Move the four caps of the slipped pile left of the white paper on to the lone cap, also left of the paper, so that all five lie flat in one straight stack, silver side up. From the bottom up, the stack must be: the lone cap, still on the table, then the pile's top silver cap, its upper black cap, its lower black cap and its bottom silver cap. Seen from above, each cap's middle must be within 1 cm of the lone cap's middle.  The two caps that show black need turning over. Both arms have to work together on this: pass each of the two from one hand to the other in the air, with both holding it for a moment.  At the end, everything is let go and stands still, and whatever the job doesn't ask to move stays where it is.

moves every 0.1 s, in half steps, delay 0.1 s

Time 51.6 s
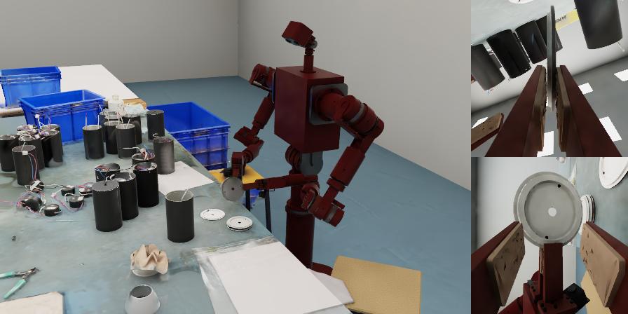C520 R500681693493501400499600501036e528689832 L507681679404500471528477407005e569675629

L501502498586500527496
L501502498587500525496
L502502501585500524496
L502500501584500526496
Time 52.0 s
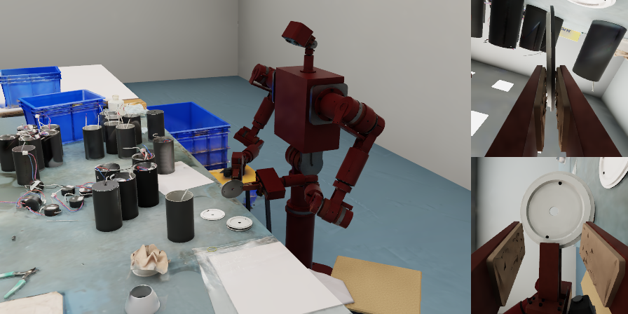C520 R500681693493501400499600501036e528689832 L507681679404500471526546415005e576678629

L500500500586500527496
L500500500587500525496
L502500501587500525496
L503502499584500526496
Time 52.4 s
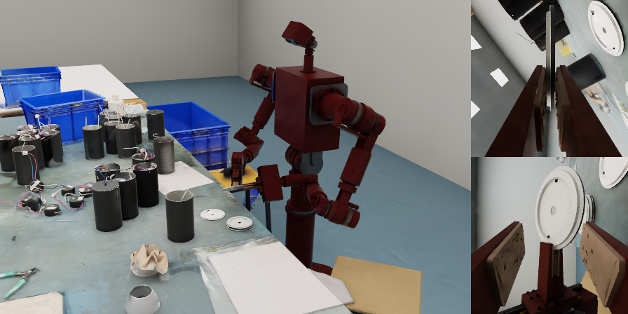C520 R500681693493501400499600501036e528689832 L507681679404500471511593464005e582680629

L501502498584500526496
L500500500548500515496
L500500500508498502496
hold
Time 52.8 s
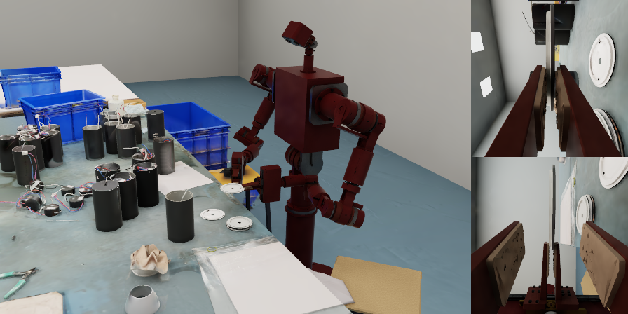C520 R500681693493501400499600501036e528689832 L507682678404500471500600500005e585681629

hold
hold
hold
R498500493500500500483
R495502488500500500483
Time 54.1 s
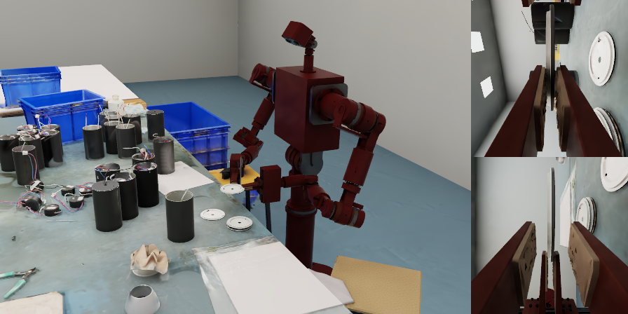C520 R499682688492501400500600501021e528689828 L507682678404500471500600500005e585682629

R497500495
R499500496
R500500494
R500500494
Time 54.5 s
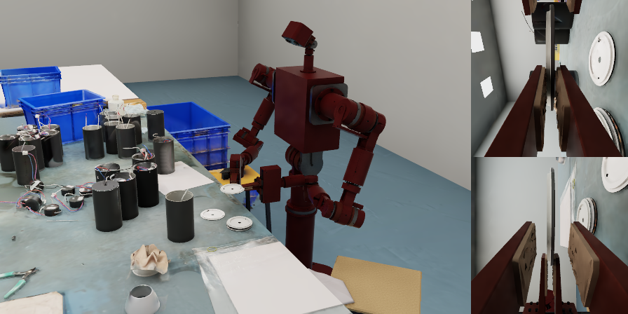C520 R498682687492501400500600501021e527689827 L507682678404500471500600500005e585682629

R499500496
R499500496
R500500494
R500498494
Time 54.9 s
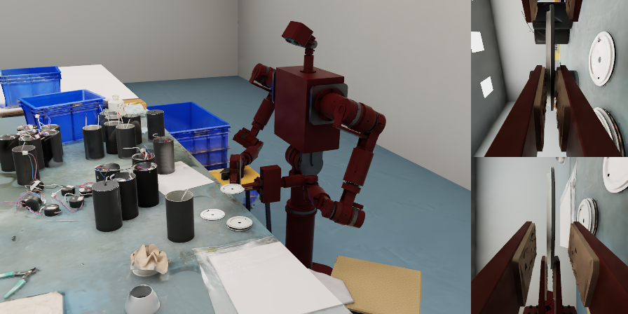C520 R498682686492501400500600501021e527689826 L507682678404500471500600500005e585682629

R500498494
R499500496
R499500497500500500479
R501500498498500499479
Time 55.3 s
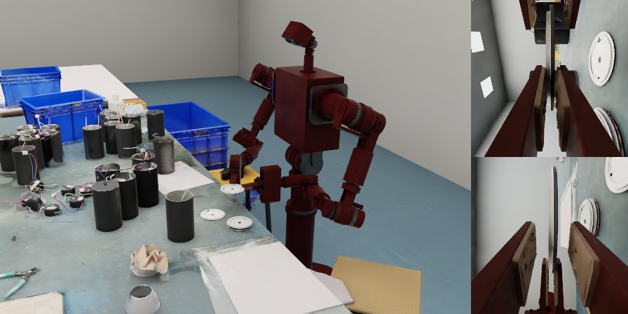C520 R498682685492501400500600501005e527689825 L507682678404500471500600500005e585682629

hold
R500500500500500500495
R500500500500500500495
hold
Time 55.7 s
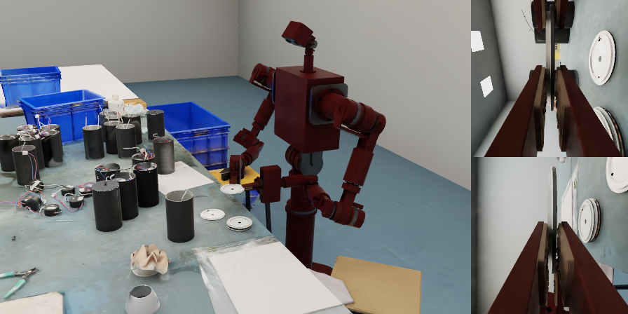C520 R498682685493500400500600500005e528689824 L508682678405500470500600500005e585682629

hold
hold
hold
L500500500500500500524
L500500500500502500524
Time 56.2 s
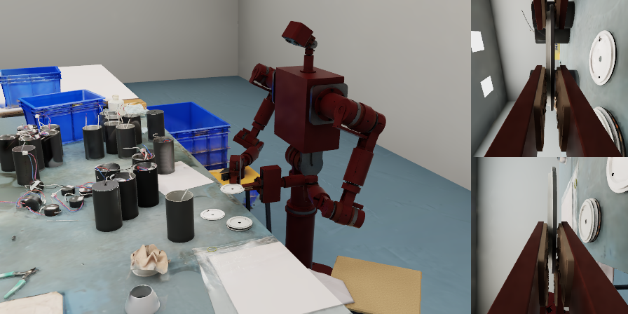C520 R498682685492500400500600500005e528689824 L508682678405500470500600500020e585682629

L500500500500502500508
hold
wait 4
R501500490506500502495 L511500504
R504502480510498501495 L523500507
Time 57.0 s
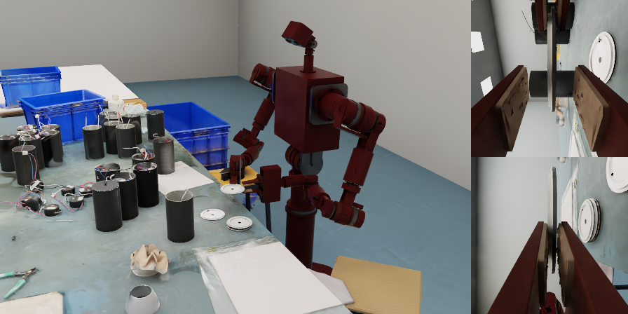C520 R498682684493502400501600502005e526689824 L508681679404500471500600500029e586682629

R501498477510496503495 L529500509
R500500479510498503495 L525500508
R503500476510498503495 L521502506
R506500473512496502495 L517500505
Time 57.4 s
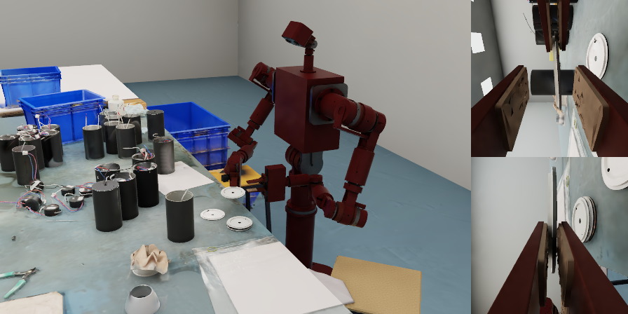C520 R499683679495510401500600510005e520687820 L513682680404500471500600500029e588683630

R504498472512496502495 L517500505
R501498482508498502495 L511500504
R502500480508498500495 L513500504
R504504474511498499495 L519500506
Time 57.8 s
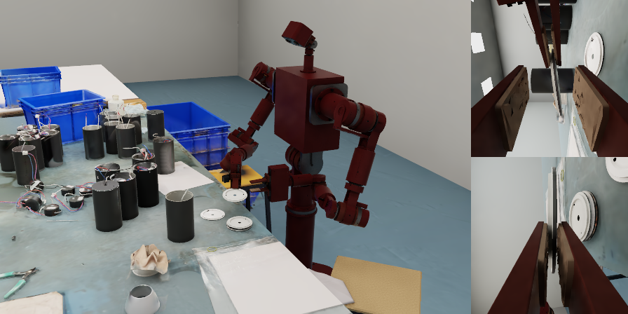C520 R500683674497517402499598518005e520686814 L516682681404500471500600500029e590683631

R504500472511498499495 L521500506
R503500482508498500495 L515500505
R501500482508498502495 L506500502
R503502476510496501495
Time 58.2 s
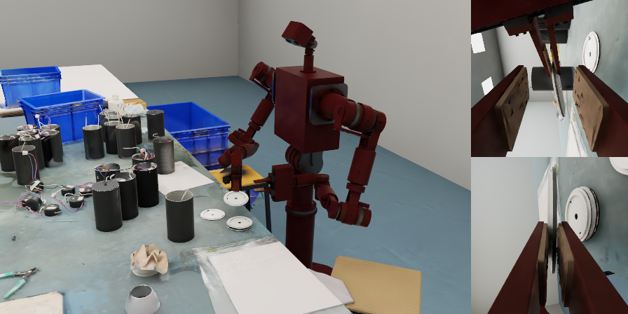C520 R501684670498525403499597525005e520684807 L519682682404500471500600499029e591684632

R504500474511496499495
R502498480508498500495
R503500482506498500495
R503502484506498500495
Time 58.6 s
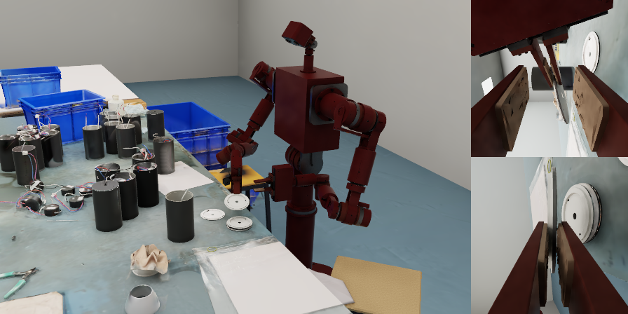C520 R502684665501531405499595531005e519682801 L519682682404500471500600499029e591684632

R501500484506498500495
R503500484506498500495
R502500486506498502495e477488487
R502500488504500501495e476488490
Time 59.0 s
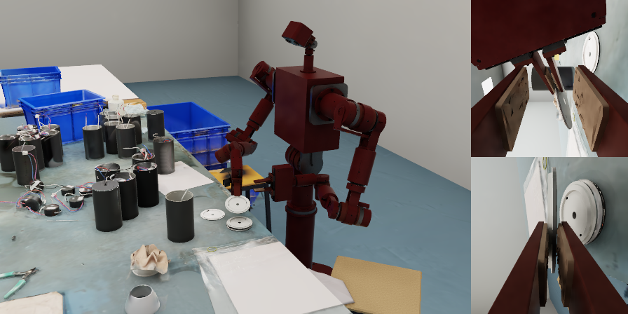C520 R502684662502536407499593536005e517680797 L519682682404500471500600499029e591684632

R499500491504500501495
R500500492
R502498492504498499495
R502500492
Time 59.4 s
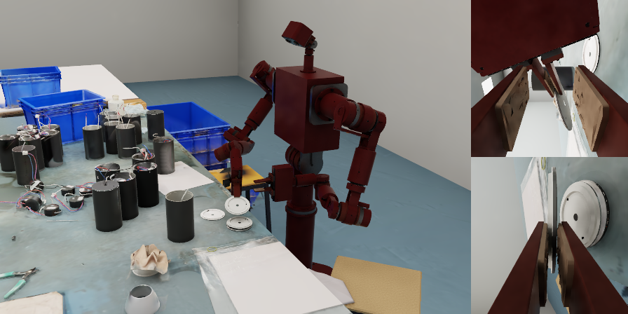C520 R502685660502538408498592538005e514678795 L519682682404500471500600499029e591684632

R500500492
R500500494502500501495e480490496
R500500494e476488497
R499500496504498501495
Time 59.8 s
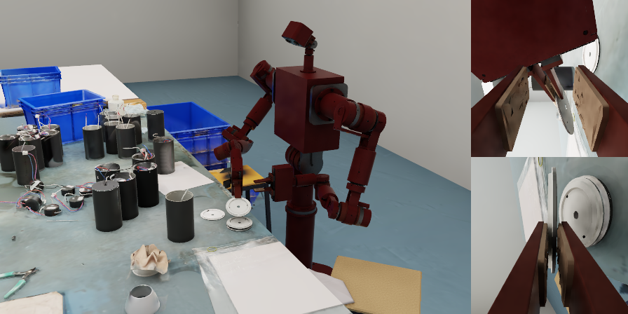C520 R503684659503539408498592539005e512676794 L519682682404500471500600499029e591684632

R499500496
R499500496
R501500496
R500500494502500501495
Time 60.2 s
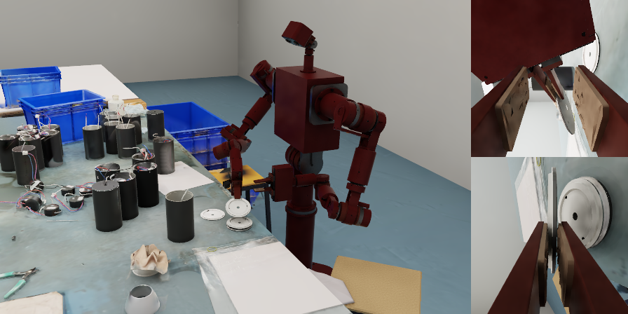C520 R502685658503541409498591541005e510675793 L519682682404500471500600499029e591684632

R500500494e481488494
R501500496502500501495e478488497
R502498494
R499498496502498501495
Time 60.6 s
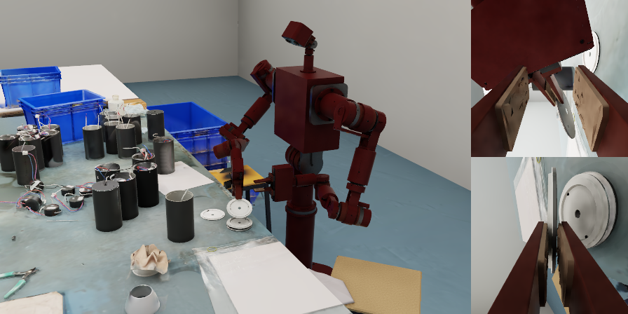C520 R503685657503542410498591542005e508673792 L519682682404500471500600499029e591684632

R499500496504498499495
R501498496
hold
hold
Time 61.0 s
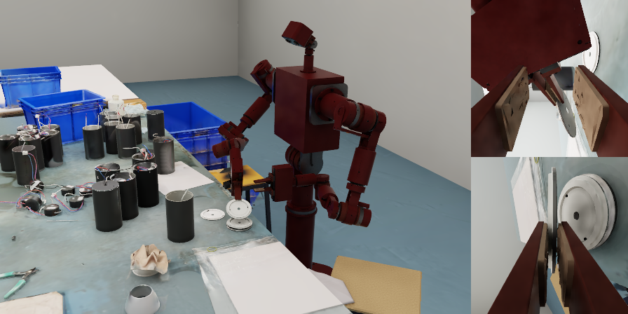C520 R503685656504544410497590544005e507672790 L519682682404500471500600499029e591684632

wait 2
R500510492
R501518484
R502518480
R504516480
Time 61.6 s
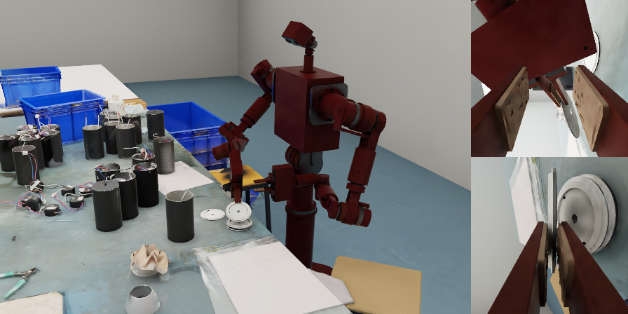C520 R502688654504544410498590544005e508672789 L519682682404500471500600499029e591684632

R504512489
R502510494
R501504496494500500514
R501498498490500499513
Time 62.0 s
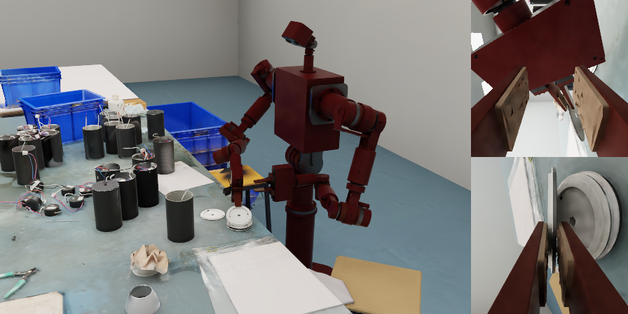C520 R503690651504542409497591542013e509672788 L519682682404500471500600499029e591684632

R500500500488500498518
R497502501485502500513
R499500502486502498518
R499500502486500498514
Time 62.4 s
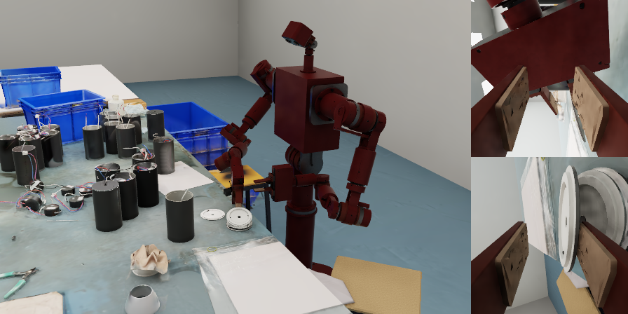C520 R503689651504533406498594533042e510674791 L519682682404500471500600499029e591684632

R499498502486500498517
R500498500488500498514
R501498498494500500513
R499496496498500499510e521504494
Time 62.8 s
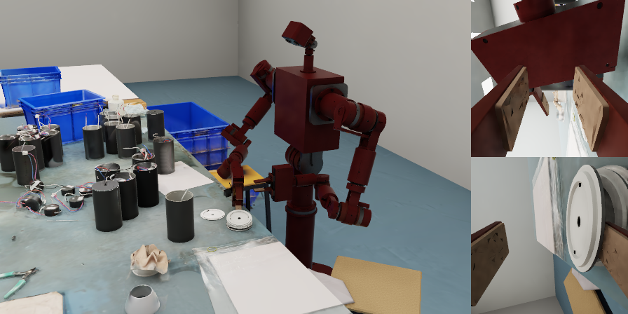C520 R503689651505525403498597525066e512675792 L519682682404500471500600499029e591684632

R500496494e522504490
R502500492
R502500494
hold
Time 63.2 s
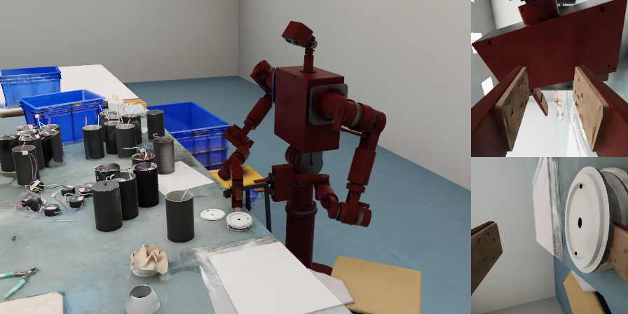C520 R503689651504525403498597525069e514676791 L519682682404500471500600499029e591684632

R499500502
R498500506
R500500515
R499500523
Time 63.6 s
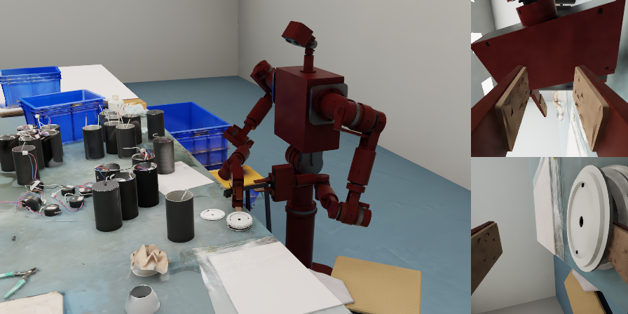C520 R503689651505525403498597525069e514676792 L519682682404500471500600499029e591684632

R498498527
R498496527
R496494526e506512523
R496490526
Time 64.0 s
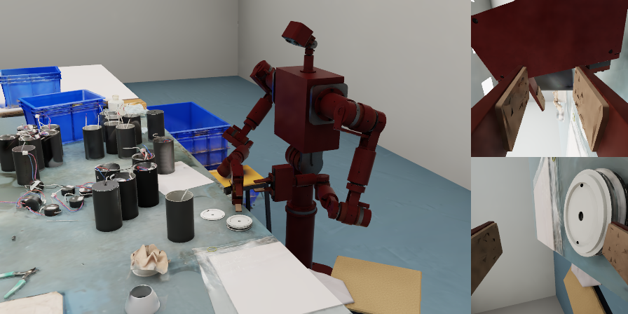C520 R503687657505525403498597525069e513678797 L519682682404500471500600499029e591684632

R496490528
R495494522
R494496521
R495494524
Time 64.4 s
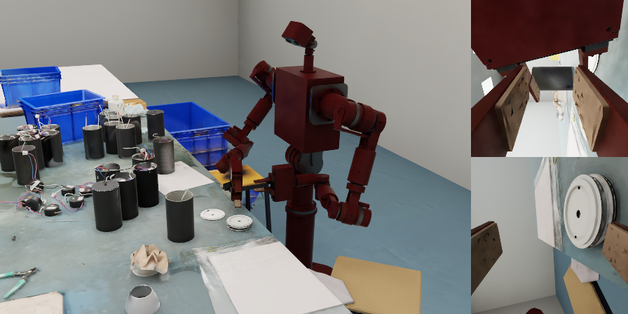C520 R502686662505525403498597525069e513680802 L519682682404500471500600499029e591684632

R492494527
R492494527
R494496527
R493496529
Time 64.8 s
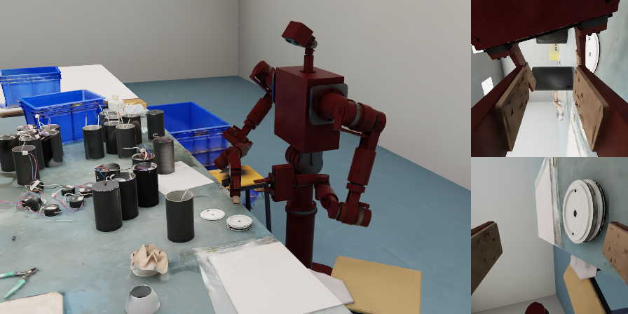C520 R501684667505525403498597525069e513681806 L519682682404500471500600499029e591684632

R491496529
R492496527
R492496527
R492496527
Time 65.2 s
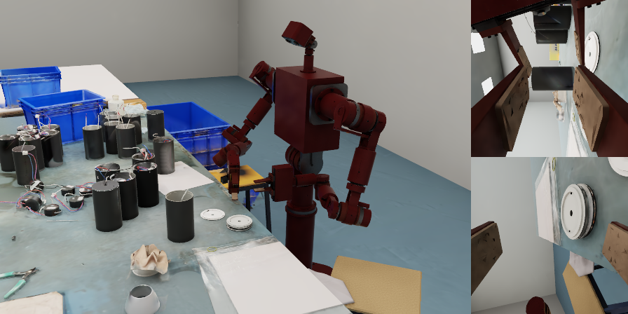C520 R500683673505525403498597525069e512683811 L519682682404500471500600499029e591684632

R491498529
R492498527
R492498527
R492496527
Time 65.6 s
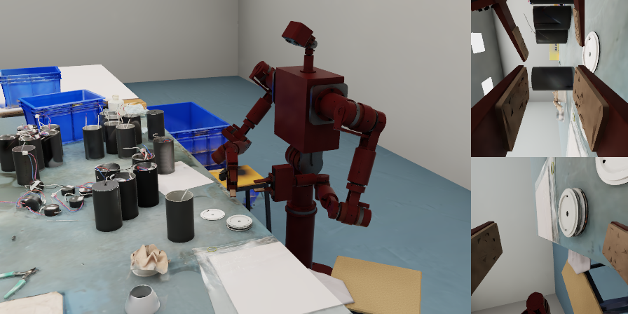C520 R498682679505525403498597525069e511683816 L519682682404500471500600499029e591684632

R492498527 L490500497502500501531
R492498527 L480500492500500500531
R492498525 L474498488500502500508
R490498524 L472498489
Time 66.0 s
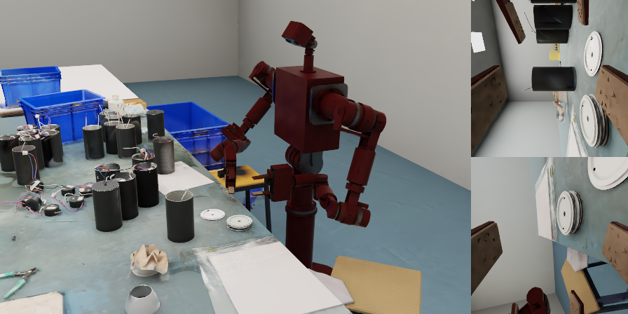C520 R496682684505525403498597525069e510684821 L516681681404500472500600500060e589683631

R490500524 L472500489
R492498525 L474500488500502500500
R492498525 L474500488
R493498523 L476498489
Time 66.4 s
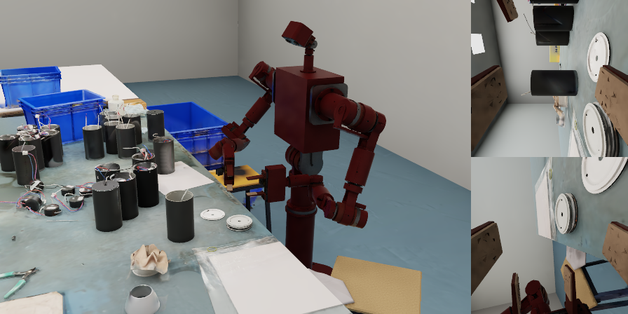C520 R495681689505525403498597525069e510684826 L511681679404500473500600500060e587681627

R493500523 L478498491500504500500
R492500525 L474500490
R492498525 L473500487500504500500
R492498525 L474498488
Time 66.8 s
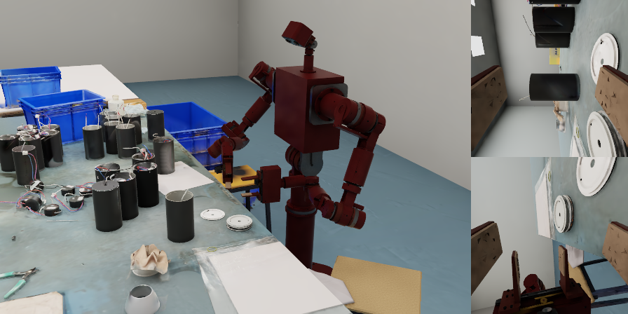C520 R493681694505525403498597525069e509684830 L505681676403500475500600500060e584680624

R492500525 L476500489500504500500
R492500525 L474500490
R490498524 L472498489500504500500
R491500522 L476498490
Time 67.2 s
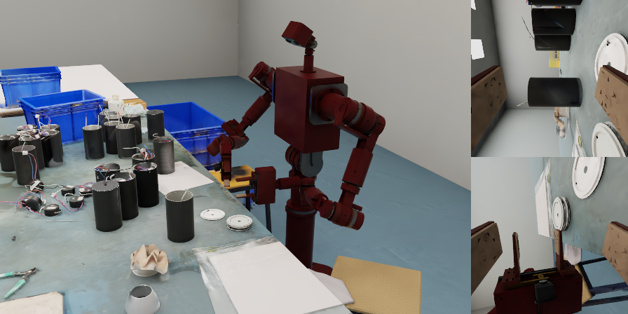C520 R491680699505525403498597525069e509683835 L500681674402500478500600501060e582677620

R496500513 L476500489501502490500
R499500504 L474502488504500480500
L478502491506500481500
L480502492508500475500
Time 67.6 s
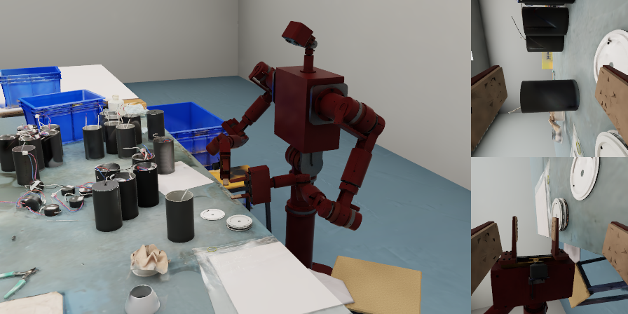C520 R491680701505525403498597525069e508683836 L495681672403511479511599503060e580676618

L476502490510498468500
L483502493508498480500e500504506
L485502495506498479500e501504511
L481506492508498469500
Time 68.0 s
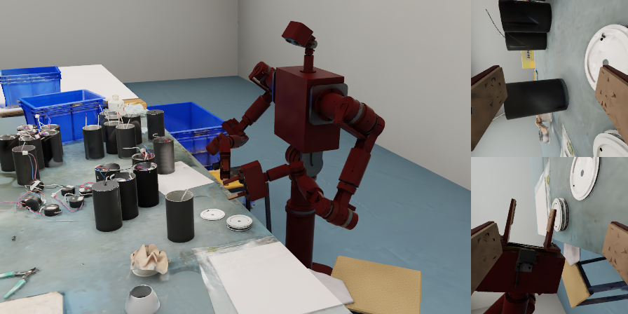C520 R491680701505525403498597525069e508683836 L491683670408532479531595508060e577675618

L485498495508498481500
L485500495508498480500
L480504492509496469500
L485498495506498481500e484502524
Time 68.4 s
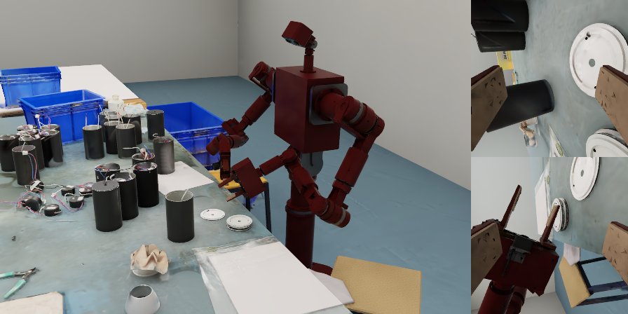C520 R491680701505525403498597525069e508683836 L487683668416550479548587515060e573674621

L485500495506498479500e483502528
L480506492510494468500
L486500498508496480500
L486500498508496481500
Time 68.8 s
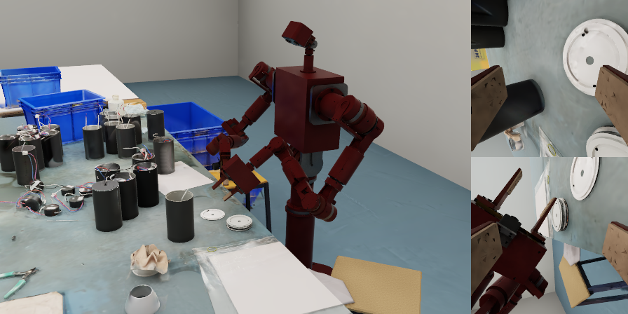C520 R491680701505525403498597525069e508683836 L483682667425563481560577521060e566672627

L480504492509492471500
L485498495506494481500
L487500496506496481500
L485504493508494475500e465482527
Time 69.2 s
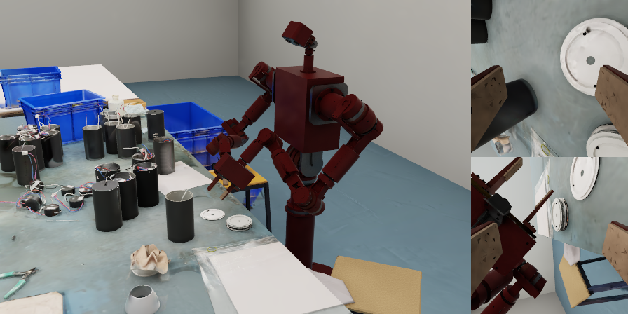C520 R491680701505525403498597525069e508683836 L481684665439577481572564527060e558669631

L485498495508494480500e468482524
L486500498508496481500
L487502496506496481500
L487502496506496481500
